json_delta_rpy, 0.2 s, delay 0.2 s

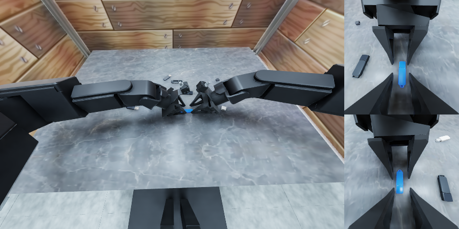R 446 -66 17, -1 74 -67, 100 3 1, 33. L 440 -23 21, 7 -75 -66, -100 -7 -2, 34. Base. Camera 218 24 367, 49 0 -87, -1 -100 -1

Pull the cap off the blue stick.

{"right": {"position": {"x": -1.7, "y": 1.0, "z": -1.5}, "rotation": {"roll": 0.0, "pitch": 0.2, "yaw": 0.2}}, "left": {"position": {"x": -0.7, "y": 0.7, "z": -3.7}, "rotation": {"roll": 0.3, "pitch": 0.5, "yaw": 0.2}, "grip": 0.33}}
